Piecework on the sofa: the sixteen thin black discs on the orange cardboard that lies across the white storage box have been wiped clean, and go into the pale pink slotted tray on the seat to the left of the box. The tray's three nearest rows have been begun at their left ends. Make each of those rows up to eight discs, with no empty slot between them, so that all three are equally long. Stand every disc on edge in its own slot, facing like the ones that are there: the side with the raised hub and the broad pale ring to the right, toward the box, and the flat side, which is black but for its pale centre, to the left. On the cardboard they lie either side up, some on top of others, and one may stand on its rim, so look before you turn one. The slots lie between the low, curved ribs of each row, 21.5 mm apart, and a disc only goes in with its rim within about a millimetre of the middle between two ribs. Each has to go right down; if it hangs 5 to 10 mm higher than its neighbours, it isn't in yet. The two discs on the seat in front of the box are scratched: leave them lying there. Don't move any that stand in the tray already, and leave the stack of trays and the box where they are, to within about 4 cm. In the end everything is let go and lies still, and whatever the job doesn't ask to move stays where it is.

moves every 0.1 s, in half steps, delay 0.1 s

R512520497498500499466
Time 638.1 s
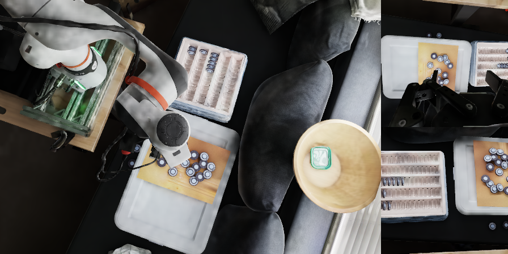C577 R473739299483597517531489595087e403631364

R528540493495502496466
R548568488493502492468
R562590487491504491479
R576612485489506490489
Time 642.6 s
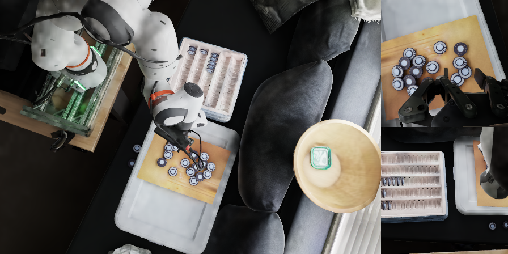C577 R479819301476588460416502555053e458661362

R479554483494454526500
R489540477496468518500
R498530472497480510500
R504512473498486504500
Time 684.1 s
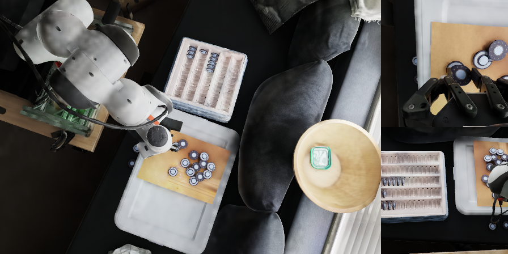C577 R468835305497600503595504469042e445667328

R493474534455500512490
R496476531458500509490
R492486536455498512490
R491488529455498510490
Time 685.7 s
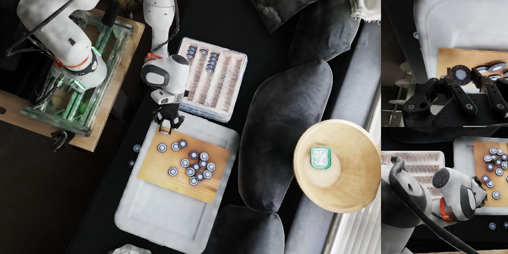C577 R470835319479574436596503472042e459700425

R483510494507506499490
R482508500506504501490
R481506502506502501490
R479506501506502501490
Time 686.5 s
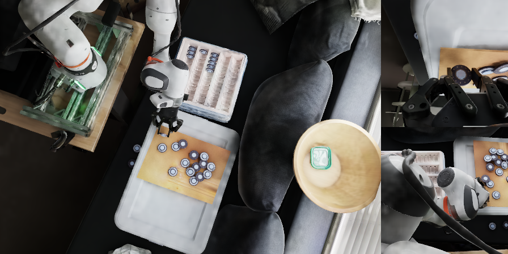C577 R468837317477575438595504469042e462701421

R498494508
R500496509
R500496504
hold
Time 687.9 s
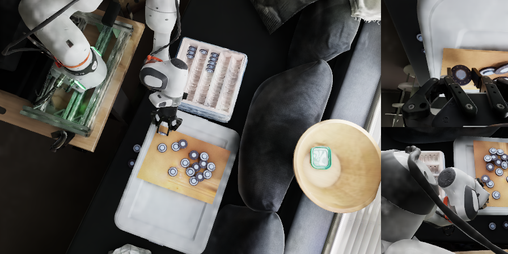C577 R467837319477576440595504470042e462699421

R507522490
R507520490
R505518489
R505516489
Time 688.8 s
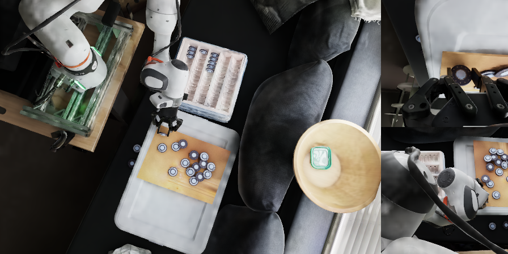C577 R468838319477576440595505470042e463701420

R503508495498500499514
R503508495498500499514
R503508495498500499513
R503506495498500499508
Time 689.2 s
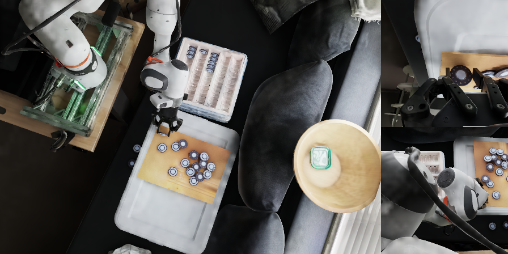C577 R468839318477576439595505470051e463701420

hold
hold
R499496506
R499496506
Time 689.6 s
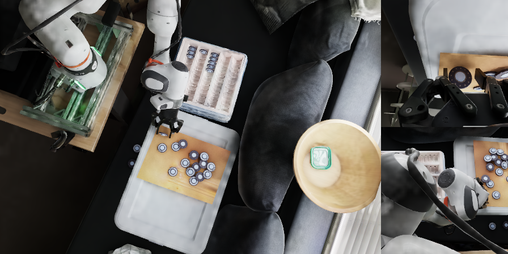C577 R468840317477576439595504470055e463703420

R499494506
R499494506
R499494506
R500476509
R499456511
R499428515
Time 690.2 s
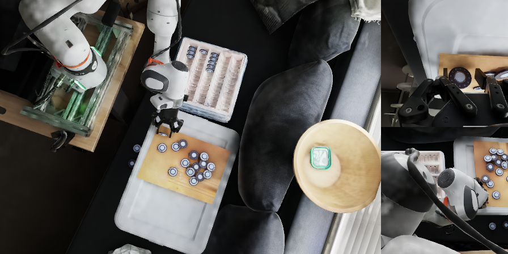C577 R468840318478576439595504470055e463702421

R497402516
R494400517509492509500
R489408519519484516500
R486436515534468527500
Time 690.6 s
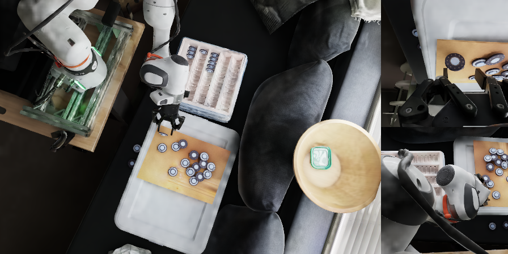C577 R470829319480576438596502472055e460694422

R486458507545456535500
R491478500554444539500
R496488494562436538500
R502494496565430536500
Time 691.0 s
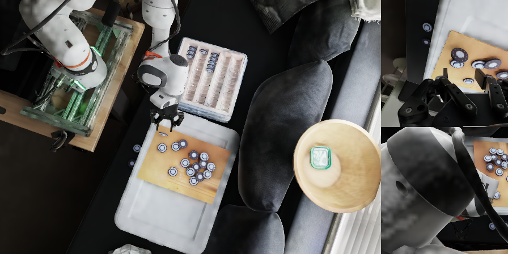C577 R469825320479582447597522496055e461680411

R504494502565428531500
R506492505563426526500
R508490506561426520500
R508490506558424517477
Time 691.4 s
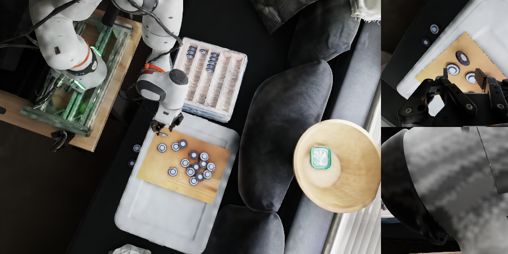C577 R469825318480592467587533537055e463667384

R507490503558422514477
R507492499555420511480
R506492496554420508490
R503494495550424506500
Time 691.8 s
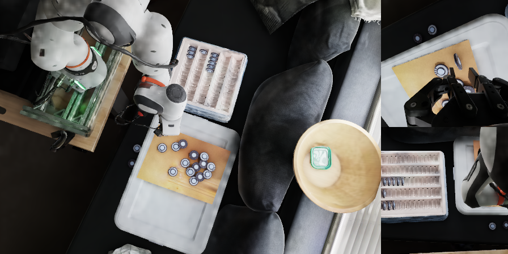C577 R471825319484598489560519578032e455659357

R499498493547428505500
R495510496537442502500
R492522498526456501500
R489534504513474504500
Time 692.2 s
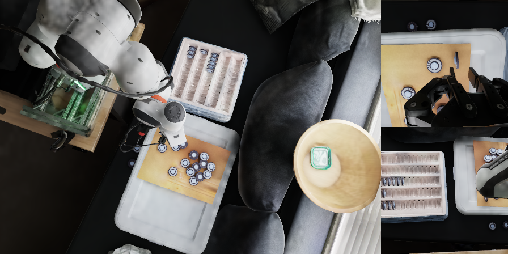C577 R472825317486599504535502593032e447658341

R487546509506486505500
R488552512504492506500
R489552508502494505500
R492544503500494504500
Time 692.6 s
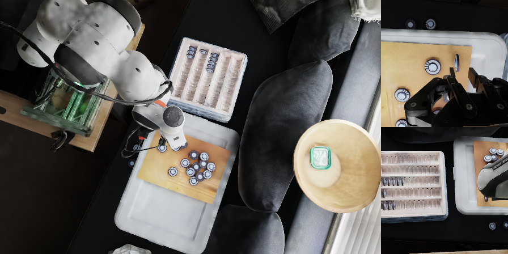C577 R470828318485599505533500595032e446660338

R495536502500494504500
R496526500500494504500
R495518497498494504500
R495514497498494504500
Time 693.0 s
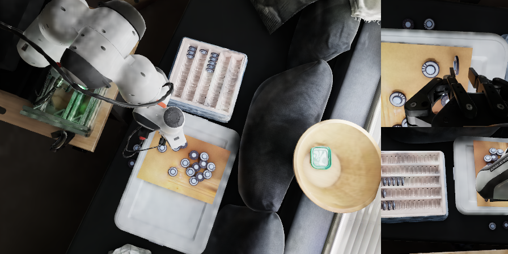C577 R470831319485599506532499595032e448662337

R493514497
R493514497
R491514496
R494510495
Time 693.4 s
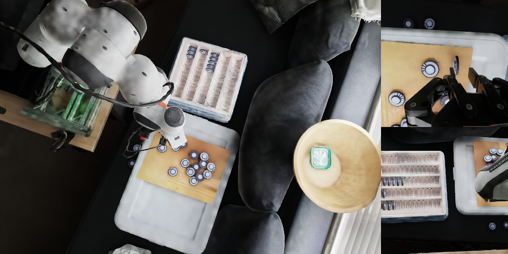C577 R470832319484599505531500595032e449663337

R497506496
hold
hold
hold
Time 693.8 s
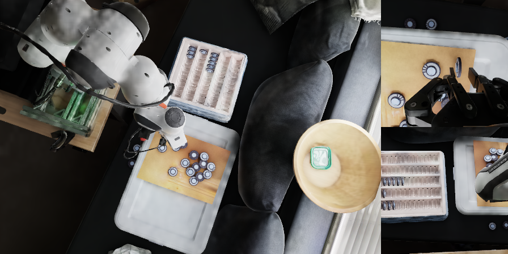C577 R470834319483598505529500596032e450664337

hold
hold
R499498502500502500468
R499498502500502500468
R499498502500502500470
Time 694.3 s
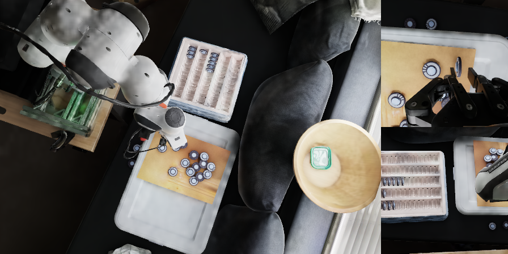C577 R470834319483598505530501595019e450664337

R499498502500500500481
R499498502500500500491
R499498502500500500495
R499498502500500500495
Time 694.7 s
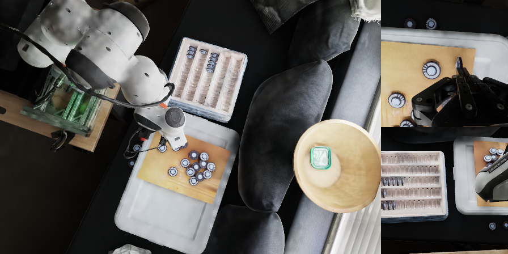C577 R470834319483598505530501595006e450664337

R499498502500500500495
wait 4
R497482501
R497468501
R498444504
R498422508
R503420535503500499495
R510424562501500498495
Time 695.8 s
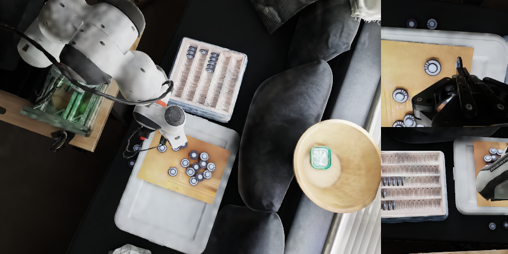C577 R471827318484599504530501595005e448659340

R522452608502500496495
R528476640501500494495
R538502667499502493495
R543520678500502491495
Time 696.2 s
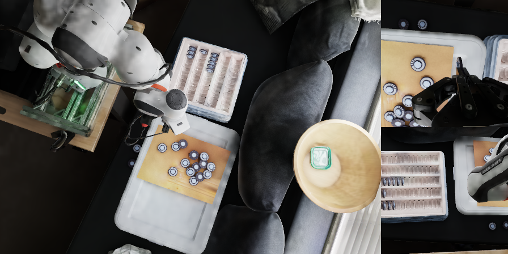C577 R474822332486599503529501596005e446654348

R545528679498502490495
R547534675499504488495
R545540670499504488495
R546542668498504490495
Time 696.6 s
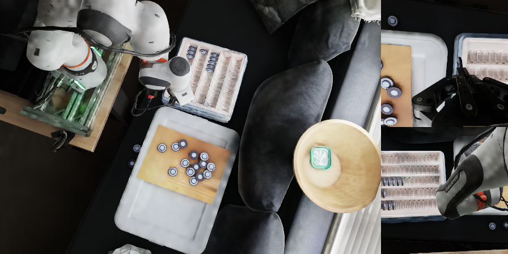C577 R481824360492600502529501596005e453655363

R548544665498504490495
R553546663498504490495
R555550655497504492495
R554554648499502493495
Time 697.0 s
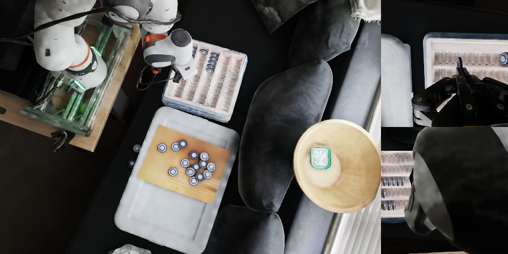C577 R487828386497600501529500596005e458660381

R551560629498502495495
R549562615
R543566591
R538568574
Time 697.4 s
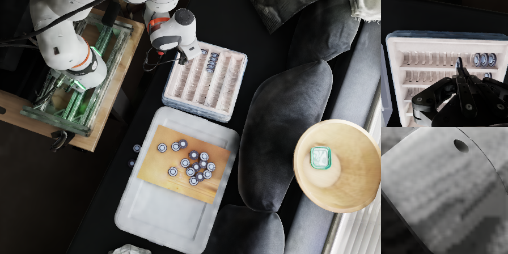C577 R493834407501600500529500596005e460666396

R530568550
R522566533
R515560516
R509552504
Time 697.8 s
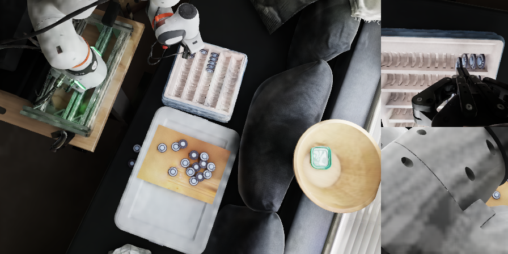C577 R497841415501600500529500596005e462673403

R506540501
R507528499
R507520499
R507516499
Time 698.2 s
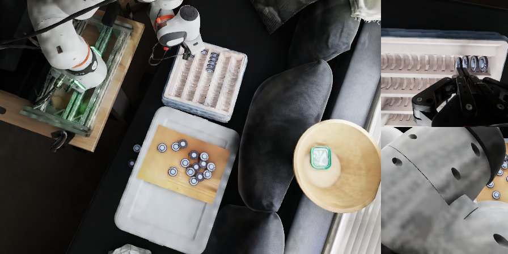C577 R497845416500600500529500596005e464677404

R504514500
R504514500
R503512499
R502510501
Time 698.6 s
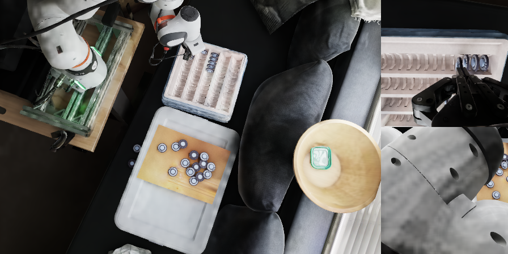C577 R498846415501600500530500595005e464678404

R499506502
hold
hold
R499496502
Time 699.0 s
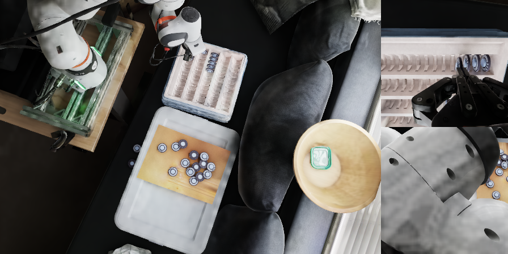C577 R498847415500600499531501595005e465679404

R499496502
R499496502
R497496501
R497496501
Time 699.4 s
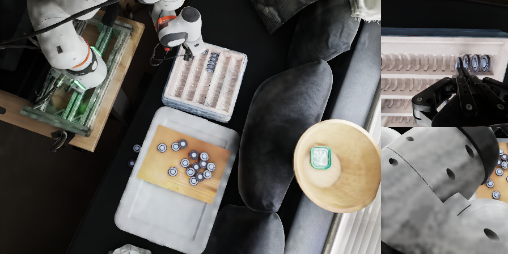C577 R498847416500600499530501595005e465679404

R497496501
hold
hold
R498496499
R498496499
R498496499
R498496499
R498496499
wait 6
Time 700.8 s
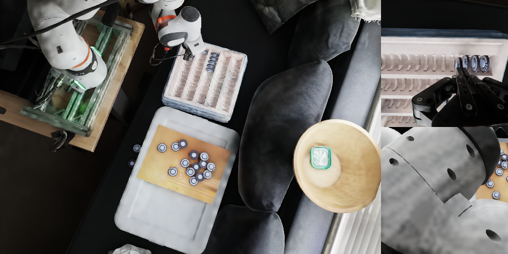C577 R498846416500600499530501595005e465679404

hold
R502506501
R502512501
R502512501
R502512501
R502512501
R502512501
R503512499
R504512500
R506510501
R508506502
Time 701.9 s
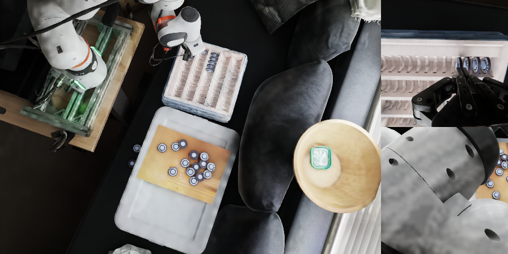C577 R497847416499600499530501595005e465680404

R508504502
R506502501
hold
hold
